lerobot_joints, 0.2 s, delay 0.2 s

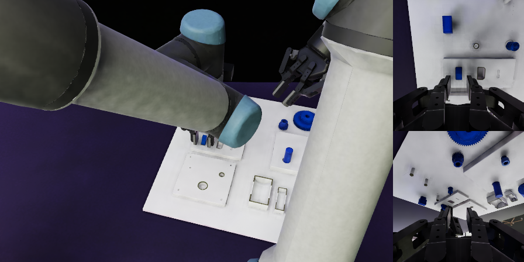R joints -202 -64 93 -82 -64 30, 528 -199 121, -35 61 -71, -87 -49 0, 26. L joints -224 -69 114 -136 -90 -28, 476 -21 40, 1 -1 -100, -27 -96 1, 25. Camera -115 -3 713, 67 0 -74, -1 -100 0
{"right_j1.pos": -201.7, "right_j2.pos": -63.7, "right_j3.pos": 93.4, "right_j4.pos": -82.1, "right_j5.pos": -63.9, "right_j6.pos": 30.1, "right_grip.pos": 30, "left_j1.pos": -224.0, "left_j2.pos": -68.6, "left_j3.pos": 114.3, "left_j4.pos": -136.2, "left_j5.pos": -89.9, "left_j6.pos": -28.3, "left_grip.pos": 30}

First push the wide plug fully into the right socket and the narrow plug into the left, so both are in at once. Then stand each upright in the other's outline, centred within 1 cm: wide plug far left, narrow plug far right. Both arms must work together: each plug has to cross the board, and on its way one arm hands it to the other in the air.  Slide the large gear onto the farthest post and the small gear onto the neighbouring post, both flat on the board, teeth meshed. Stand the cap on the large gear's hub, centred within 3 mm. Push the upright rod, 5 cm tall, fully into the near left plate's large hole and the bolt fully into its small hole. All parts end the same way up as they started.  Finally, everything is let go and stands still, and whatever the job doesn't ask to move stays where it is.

{"right_j1.pos": -201.7, "right_j2.pos": -63.7, "right_j3.pos": 93.4, "right_j4.pos": -82.1, "right_j5.pos": -63.9, "right_j6.pos": 30.1, "right_grip.pos": 30, "left_j1.pos": -224.2, "left_j2.pos": -68.5, "left_j3.pos": 114.3, "left_j4.pos": -136.0, "left_j5.pos": -89.8, "left_j6.pos": -28.5, "left_grip.pos": 1}
